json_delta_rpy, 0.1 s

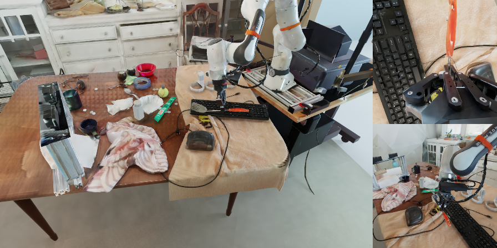R 558 174 113, -4 32 -95, 73 66 19, 5. Camera 1190 938 877, -36 -65 -67, -88 47 1

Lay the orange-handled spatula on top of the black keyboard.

{"arm": {"position": {"x": -11.7, "y": -4.7, "z": -3.8}, "rotation": {"roll": -0.9, "pitch": -1.2, "yaw": 1.6}, "grip": 0.00}}
